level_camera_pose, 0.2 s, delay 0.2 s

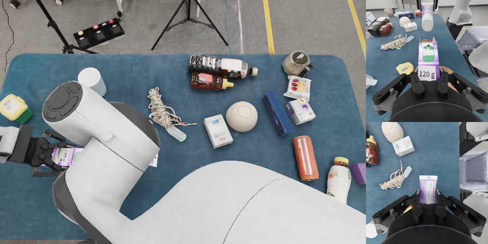R -117 636 152, 17 99 -1, -6 0 -100, 41. L -335 721 164, 72 69 -4, -5 0 -100, 52. Camera 844, 1 93 36, 100 -1 0
R471659288517599499494500400041 L416680291572569496495500400052

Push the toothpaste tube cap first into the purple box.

R467660289518598498494500400002 L416680291572569496495500400012
